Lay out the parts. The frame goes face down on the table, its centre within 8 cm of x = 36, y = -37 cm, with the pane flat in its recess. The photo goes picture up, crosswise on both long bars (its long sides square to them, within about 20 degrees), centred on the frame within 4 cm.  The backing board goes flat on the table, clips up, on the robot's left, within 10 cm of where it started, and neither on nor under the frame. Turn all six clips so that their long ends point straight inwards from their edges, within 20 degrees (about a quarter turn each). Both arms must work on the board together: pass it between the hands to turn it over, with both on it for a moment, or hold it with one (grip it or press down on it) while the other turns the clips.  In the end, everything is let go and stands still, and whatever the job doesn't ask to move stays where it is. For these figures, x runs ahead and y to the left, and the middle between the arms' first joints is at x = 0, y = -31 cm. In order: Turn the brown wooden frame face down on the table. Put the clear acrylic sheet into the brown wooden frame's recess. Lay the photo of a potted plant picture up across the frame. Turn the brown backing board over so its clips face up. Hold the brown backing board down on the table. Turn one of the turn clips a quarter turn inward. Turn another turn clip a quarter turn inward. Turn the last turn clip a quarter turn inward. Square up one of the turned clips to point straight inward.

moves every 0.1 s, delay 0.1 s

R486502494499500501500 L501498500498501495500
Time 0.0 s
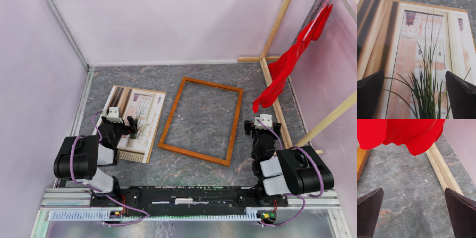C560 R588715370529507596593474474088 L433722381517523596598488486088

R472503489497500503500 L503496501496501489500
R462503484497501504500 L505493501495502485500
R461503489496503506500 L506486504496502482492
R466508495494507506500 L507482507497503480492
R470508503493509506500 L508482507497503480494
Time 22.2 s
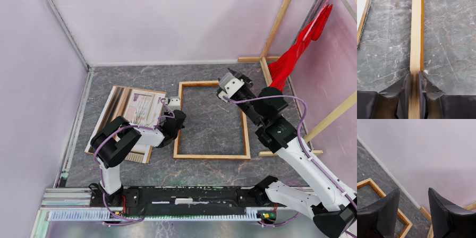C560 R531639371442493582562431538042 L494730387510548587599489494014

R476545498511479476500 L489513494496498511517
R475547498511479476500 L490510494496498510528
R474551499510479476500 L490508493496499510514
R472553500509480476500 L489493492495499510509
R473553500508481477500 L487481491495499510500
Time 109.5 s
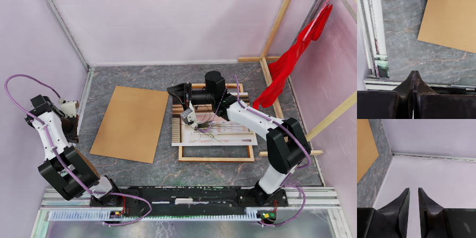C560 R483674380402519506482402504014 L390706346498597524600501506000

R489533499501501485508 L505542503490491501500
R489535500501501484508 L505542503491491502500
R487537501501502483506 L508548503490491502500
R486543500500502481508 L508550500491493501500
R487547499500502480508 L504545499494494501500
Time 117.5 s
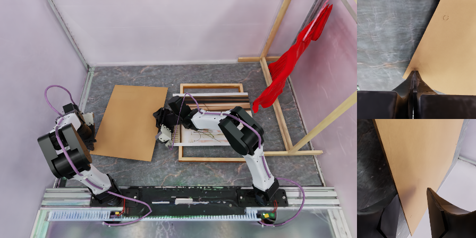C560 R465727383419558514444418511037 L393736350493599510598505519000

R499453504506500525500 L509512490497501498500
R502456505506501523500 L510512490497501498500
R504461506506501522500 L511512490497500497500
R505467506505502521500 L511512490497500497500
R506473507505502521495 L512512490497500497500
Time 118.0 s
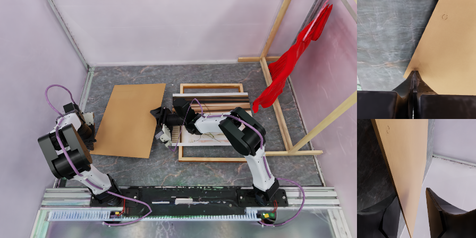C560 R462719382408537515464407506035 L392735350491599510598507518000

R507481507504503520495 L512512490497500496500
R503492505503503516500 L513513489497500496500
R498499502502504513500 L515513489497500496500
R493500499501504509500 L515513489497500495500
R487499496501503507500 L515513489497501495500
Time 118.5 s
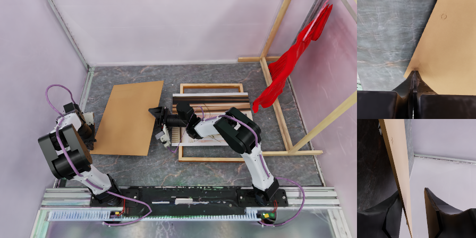C560 R459716382403519515481402503031 L392735351490599510598508518000

R487497496501504504500 L515513489497500495500
R488494501501505502500 L515513489497500495500
R495490508501506500500 L514513489497500495500
R499489512502507499500 L514512489497501495500
R505495514501507496484 L514512489497501494500
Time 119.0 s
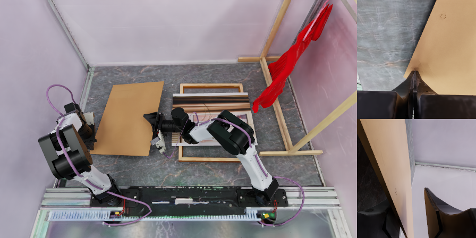C560 R453719377402518512482402503031 L392735351489599510598509519000

R508499514501506493484 L514512489496501494500
R509498514501506493474 L511498489496501494500
R511495514503506494484 L508483490496501494500
R512492515503506496491 L505469491496501494500
R513491515501506497500 L504469493497501495500
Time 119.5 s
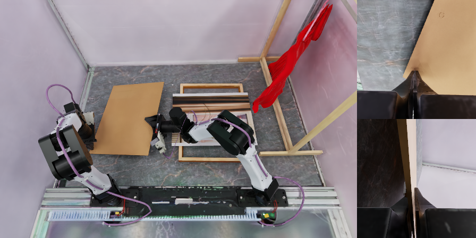C560 R453723377404525512475403504003 L393734350491599509598507518000

R513490515500507497500 L496460494501502498500
R513489515500507497500 L492455493504503499500
R514488515500507498498 L489448490506505499500
R514488515500507498498 L489457492505505500500
R517476515500506499498 L488449488509509499500
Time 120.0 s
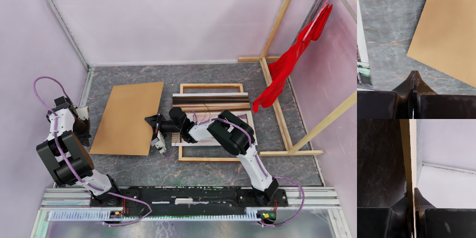C560 R453723377404526512474403503003 L392720350494599512598504518000

R519463515500506500498 L487442484512513499500
R527450514500504502498 L482429482517515499500
R533439514501503504498 L480419483521517500500
R540434513503502507498 L490442487515516499500
R545432514504502509498 L501469491508514498500
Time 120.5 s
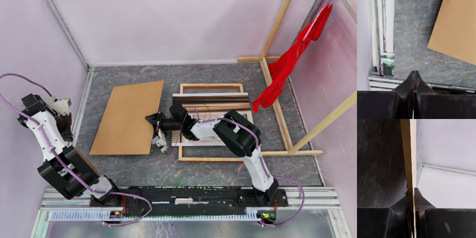C560 R456716375404528509472404506003 L383697346494595532599502511000

R544437514505502509498 L509493494501511497500
R542440510505501510498 L509500496500508497500
R541441507504501509498 L505499497500505499500
R539444505504500509498 L503499498501504499500
R538440505504500509498 L502499498501503500500
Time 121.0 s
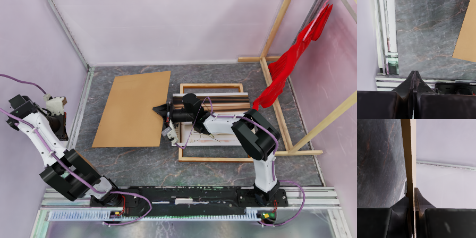C560 R467701377402521507479402505003 L384693344499594535600500503000

R537437506505500510498 L501498499
R536440505504501509498
R535441504504501509498
R533442503503501508498
R531444504503501508498
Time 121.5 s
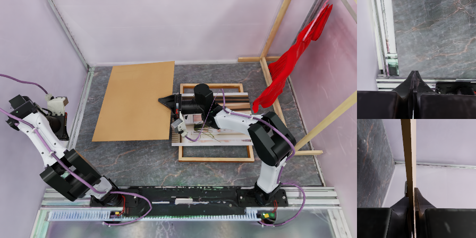C560 R474684377401512502488401503003 L385693344501593536600500500000

R527453505503502506498
R525454507504503506498
R523454508505503506498
R523452509506504507498
R523450509507504507498
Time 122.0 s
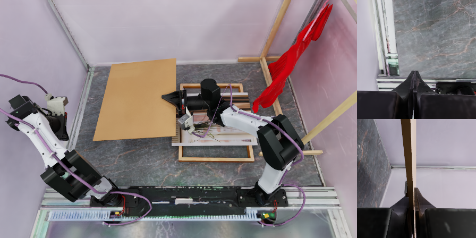C560 R478676375400509497491401506003 L385692344500593536600500500000

R522452509507505507498
R520454509507505507498
R520458509507505506498
R520459509507506506498
R521459510507506506498
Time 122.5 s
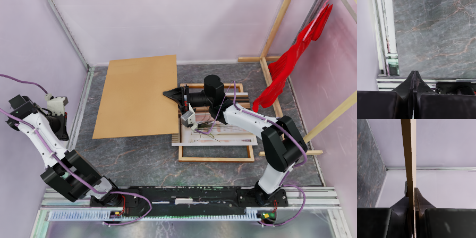C560 R480671375400507495493400506003 L385692344500593536600500500000

R521459510507506506498
R519462510507506506498
R518465510507507505498
R517467510507507505498
R517467510507507505498
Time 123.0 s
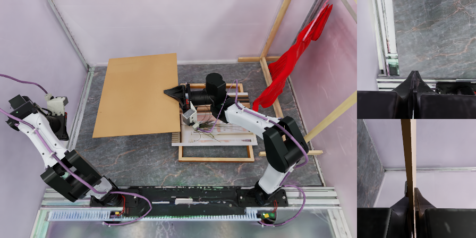C560 R481669375400505495494400506003 L385692344500593536600500500000

R517467510507507505498
R516469509507507504498
R511477507506505503498
R504489505504504502498
R500503505
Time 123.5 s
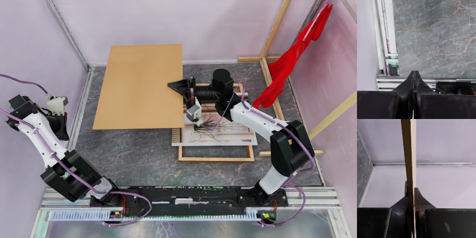C560 R485659376400501499499400500003 L385692344500593536600500500000

R498510505
R498511504
R498511503
R498511503
R499511502
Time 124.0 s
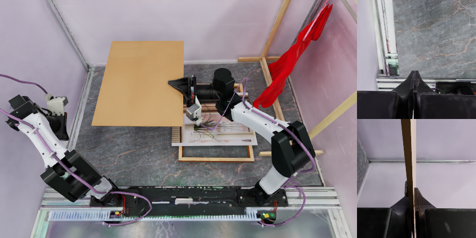C560 R485658377400500501500400498003 L385692344500593536600500500000

R499511501
R499509501
R500507500
R500505499
R500504499
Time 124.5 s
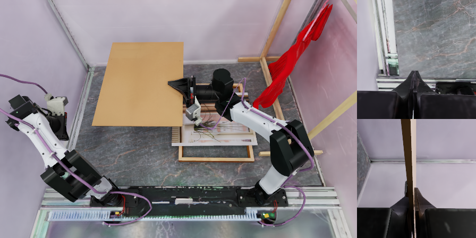C560 R485660378400501501499400499003 L385692344500593536600500500000

R500502499
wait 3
R500500499489499500498
R500500499477499500498
R500499499456499500498
R499498499438499501498
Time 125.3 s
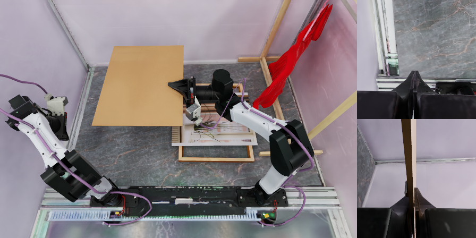C560 R485661378400501501499400508003 L385692344500593536600500500000

R499495500425499501498
R499490500419499502498
R500491500415499501498
R501494498413498501498
R501496495411497501498
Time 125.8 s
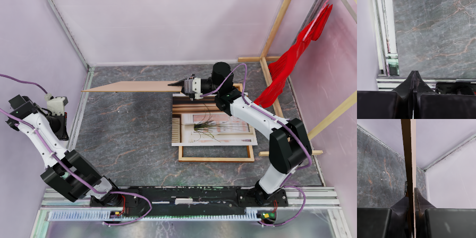C560 R485661379400500502502445583003 L385692344500593536600500500000

R500496492410497501498
R500494491410496501498
R500491491410496502498
R501489491410496502498
R501488491409497502498
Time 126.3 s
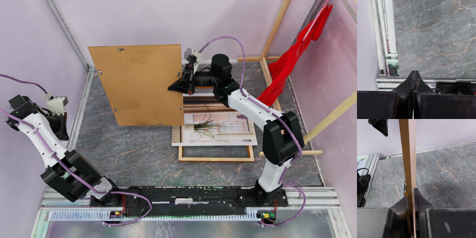C560 R485662379400500502502528596003 L385692344500593536600500500000

R501485492409497503498
R501482493409497503498
R501480494421497504498
R502480495431497504498
R493495497451497502498
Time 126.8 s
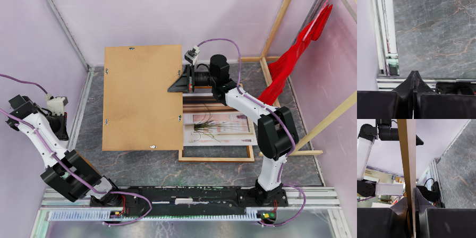C560 R484662378400500503502594534003 L385692344500593536600500500000

R485512497469497500498
R477528498481498498498
R480526498487498497498
R476528495491498497498
R474527495494499497498
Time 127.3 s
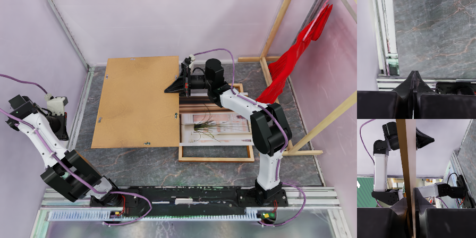C560 R480668380400501502501600505003 L385692344500593536600500500000

R471532497495500497498
R468538498495500496498
R467540498497500496498
R468537499498500497498
R477519499
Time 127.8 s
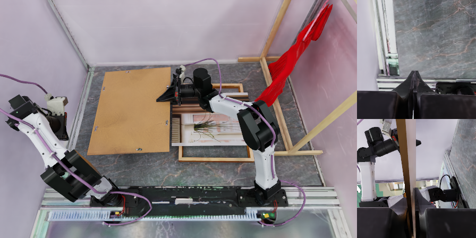C560 R471683379400507502507600499003 L385692344500593536600500500000

R476514499501500500498
R474512500503500500498
R469515501504499500498
R465522500503499499498
R464525499
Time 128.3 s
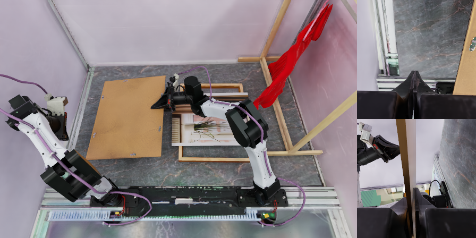C560 R462699380401512503512599498003 L385692344500593536600500500000

R465524499502499499498
R466522500502499499498
R467520501503499499498
R469516500503499499498
R475519500502499496498
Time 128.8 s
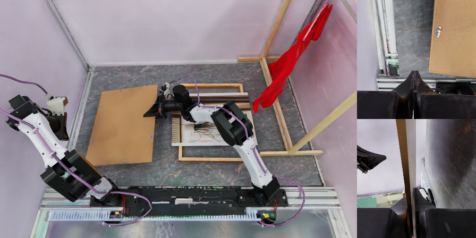C560 R452713380402517503517599498003 L385692344500593536600500500000

R479521498501499493498
R485515498500499493498
R489508498500499495498
R491501497499498497498
R492502496498498497498
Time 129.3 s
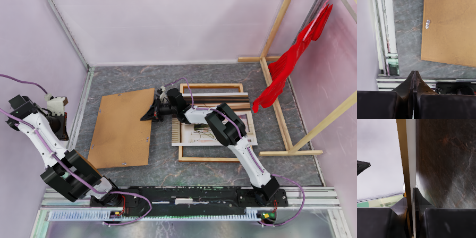C560 R448722381403523504523597501003 L385692344500593536600500500000

R492502496498498497514
R493503495498498497514
R493502495498498497513
R493502494498498498500
R493500494498498498500
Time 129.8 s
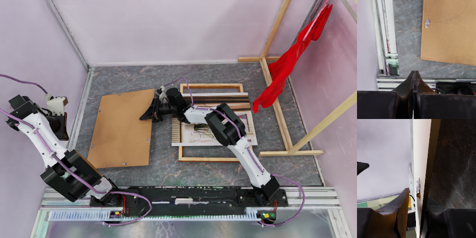C560 R447722381403524504524597501016 L385692344500593536600500500000

R493500494498498498500
R494500494
R494500494498500492518
R495500496499501485518
R497503499499502479527
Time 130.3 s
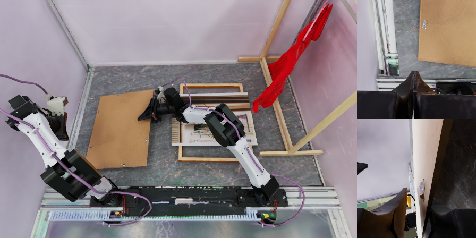C560 R445723380404529503529596500033 L385692344500593536600500500000

R500503500500503476515
R505508500500503475517
R511515499500503473507
R516520498499503472505 L501507513499500500514
R521526499499504471500 L503514526498500500506
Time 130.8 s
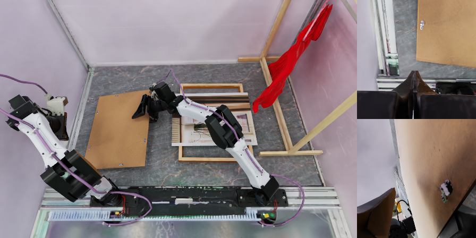C560 R442721380414551506551586502054 L384692344500593536600500500000

R528531499498504471500 L504520539497501501507
R533534498498504473500 L506522546497501501500
R534529497498503478500 L504521546498499503505
R533522498498502484500 L502518546498498504500
R525513499498501490500 L499508534500498504500
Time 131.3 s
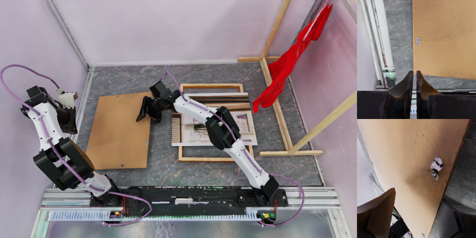C560 R448728380429570508571571501054 L387702356502596529600499497006

R524507500498501494500 L498506537501498504500
R526504500498501496500 L497503540502498505500
R531501501498502497500 L499505549502499505507
R531492502 L503510553501500505507
R527492503 L502506539502499504505
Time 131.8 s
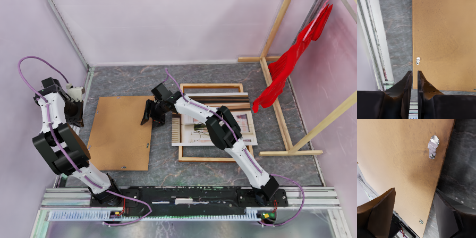C560 R453732378434575506575566501054 L388709369500597525600500498011

R520489490501504501488 L500503534502499504500
R513486475502506503488 L500499532503499504500
R511483465503508503491 L500499536503500504500
R500479461505511505483 L503504538502500503506
R491478460506512507484 L504506536501500503506
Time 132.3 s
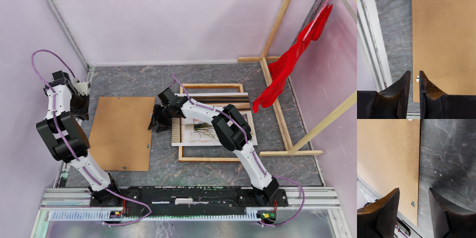C560 R460732370435576509576565499041 L388715380498597523600503498014

R489481460506514507488 L503505536501500503505
R494484477504513506500 L502499529502500503500
R495484481505515507484 L503499528502500503500
R496484480505516507484 L503500528501500503500
R499487471505517506488 L504502533501500503500
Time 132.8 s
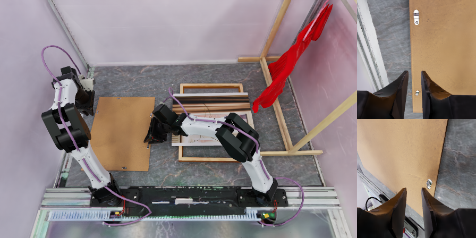C560 R455729354433572518573569498017 L389720389497598521600504497020

R497485475503513505500 L505501526
R496485475504514507489 L506503520499501502506
R499489478504516507489 L506503517499501502506
R503495471505518506495 L505503522500501502505
R501500465505519506500 L506507521
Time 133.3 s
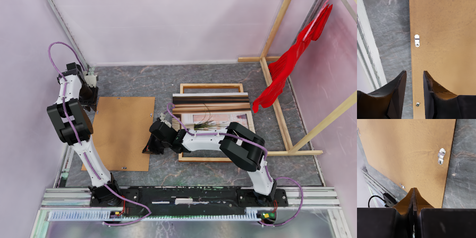C560 R452727341432568529570572495000 L389724397495598520600506497025

R500501467506519508500 L506509518
R503502478505519508500 L506507514
R507505495504517507500 L504508513
R507507507503515506500 L503509513502500502500
R508505513502512505500 L503505513503500502500
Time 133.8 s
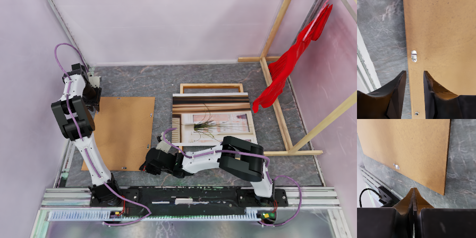C560 R450730325433562541565576492000 L390730401495598518600505497025

R510512512501510503500 L504509510
R511519508500507500500 L505510508
R512524507499506499500 L505511506
R513525505499505497500 L506510505
R514524504499505497500 L506507505
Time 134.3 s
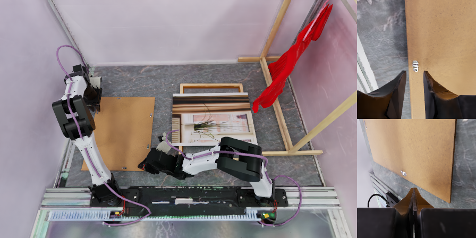C560 R449730327432558544561579491000 L389733402495598519600506497025

R514523505499505498500 L506503505
R513523505499505498500 L506501504
R514525504498505497500 L506501503
R514524504498505497500 L505501502
R514520504499505497500 L504501501
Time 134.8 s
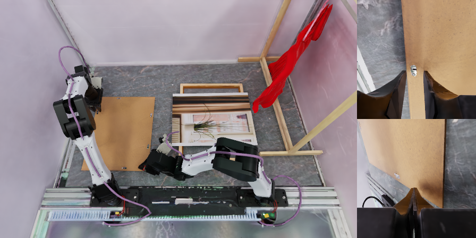C560 R449733327432558545561579491000 L390734403494598520600507497025

R514517504499504498500
R514516504499504497500
R514516504499504497500
R514516504498504497500
R514516504498504497500
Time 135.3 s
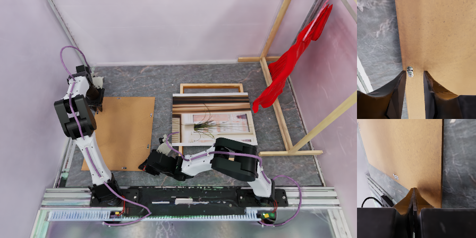C560 R449734327432558545561579491000 L391735403494598520600506496025

R513515504499504497500
R510511504499504497500
R509511504499503496500
R509511503500502496500
R508510503500501496500
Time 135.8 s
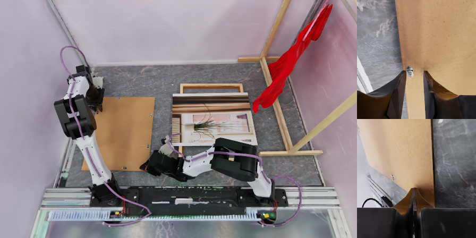C560 R450735327432557546559580488000 L391735403494598520600506496025

R508510502500501495500
R507510501500500495500
R507510499500500495500
R507510499500500495500
R506509499500500495500
R506509500500500496500
R506508500500500496500
R505508500500500496500 L497504500500499500500
R505508499500500496500 L494507499500497500500
R505508500500500496500 L494511499
R505508500500500496500 L497513499
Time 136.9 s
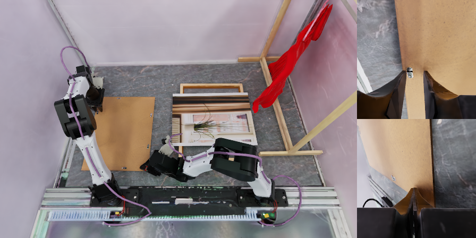C560 R450735327432557546559580488000 L391735403494598520600506497025

R505508500500500496500 L497513499
R505508499500500496500 L497517498
R505508500500500496500 L497521498
R505508499500500496500 L497525497
R505508500500500496500 L497525497499499500488
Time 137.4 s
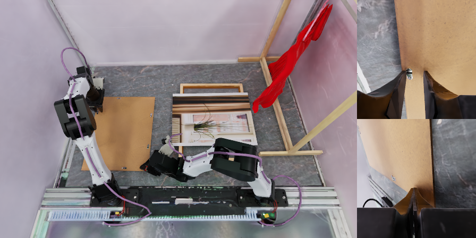C560 R450735327432557546559580488000 L391736403494598521600507497025

R505508499500500496500 L497525498498499500488
R505508500500500496500 L496522498498499500485
R505508499500500496500 L496520497497499500492
R505508500500500496500 L497516497496508500493
R505508499500500496500 L499513497496516500495
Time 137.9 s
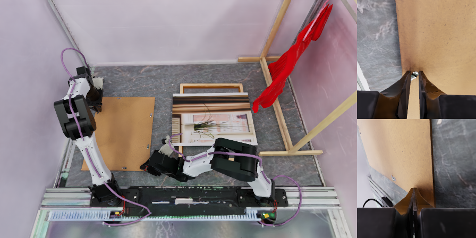C560 R450735327432557546559580488000 L391736404494597523600507498012

R505508500500500496500 L501513496496524500494
R505508499500500496500 L501513496496530501495
R505508500500500496500 L502513496497533501490
R505508499500500496500 L502513495497535501490
R505508500500500496500 L503513495498535501490
